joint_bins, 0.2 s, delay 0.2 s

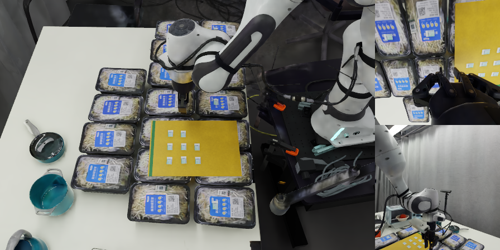R joints 9 15 -9 -132 5 147 -2, 522 -7 116, -2 1 -100, 4 100 1, 40. Camera 485 667 1036, 2 -54 -84, -100 -4 0

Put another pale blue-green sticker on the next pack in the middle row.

137 131 134 125 128 134 145 117
